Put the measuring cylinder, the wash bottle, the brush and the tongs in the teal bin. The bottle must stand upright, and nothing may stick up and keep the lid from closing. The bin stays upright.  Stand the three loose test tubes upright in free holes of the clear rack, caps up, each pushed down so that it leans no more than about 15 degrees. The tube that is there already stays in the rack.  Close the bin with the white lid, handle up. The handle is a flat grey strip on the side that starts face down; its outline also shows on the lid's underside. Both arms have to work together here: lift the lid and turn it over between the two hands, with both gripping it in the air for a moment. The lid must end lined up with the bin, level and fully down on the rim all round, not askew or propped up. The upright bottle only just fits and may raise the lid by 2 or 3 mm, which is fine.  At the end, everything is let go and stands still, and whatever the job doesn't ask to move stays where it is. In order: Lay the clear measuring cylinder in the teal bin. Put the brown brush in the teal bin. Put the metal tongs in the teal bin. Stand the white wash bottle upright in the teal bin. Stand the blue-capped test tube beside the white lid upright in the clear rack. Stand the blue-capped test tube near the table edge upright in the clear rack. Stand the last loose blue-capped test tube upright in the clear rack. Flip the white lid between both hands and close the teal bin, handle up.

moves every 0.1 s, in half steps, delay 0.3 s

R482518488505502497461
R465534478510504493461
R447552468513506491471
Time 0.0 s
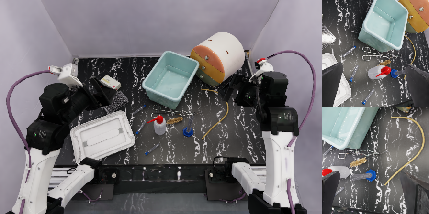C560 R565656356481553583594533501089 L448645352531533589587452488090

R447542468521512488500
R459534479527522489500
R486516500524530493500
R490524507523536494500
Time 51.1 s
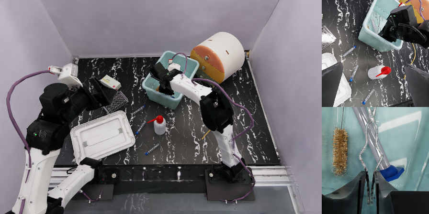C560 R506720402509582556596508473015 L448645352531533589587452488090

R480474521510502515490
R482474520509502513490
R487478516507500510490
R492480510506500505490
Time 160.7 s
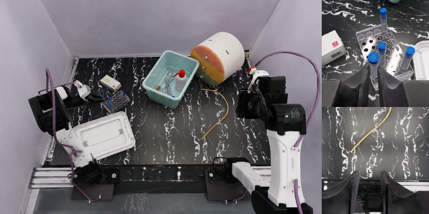C560 R574662340499576565600500502033 L423716390588518544542510410011

L497504499482500505490
L497504499483500507490
L498502501486500505490
L499498503491502504490
L499498503492502503490
L499502503493502504490
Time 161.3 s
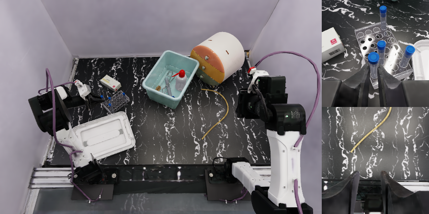C560 R574662340499576565600500502033 L423716390588520543543507410011

L501508502495502503490
L503514501
L501516502
L501518502
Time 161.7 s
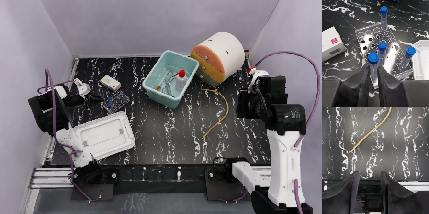C560 R574662340499576565600500502033 L423716390588521543543506410011

L501522502
L501526502
L501532502
L503534501494500502490
L503538501494500502490
L503544501494500502490
L503544498494502502490
L503550498492502503490
L504556495492502503490
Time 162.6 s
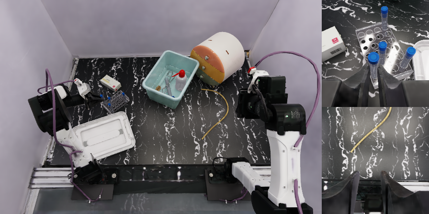C560 R574662340499576565600500502033 L423716391588521543543506410011

L504556495492502503490
L504556495492502503490
L504556495491502504490
L503556493491502504490
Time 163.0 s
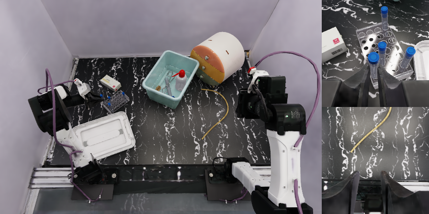C560 R574662340499576565600500502033 L423716391588520544543507410011

L504552492489502502490
L507542493490502500490
L505530494493502500490
L507518496
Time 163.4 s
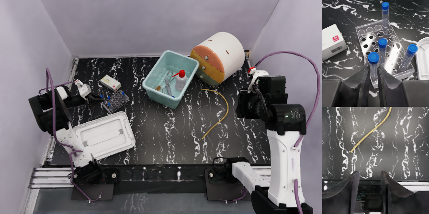C560 R574662340499576565600500502033 L422718391587521544543507410011

L505504497
L503504498
L503504498
L503504498
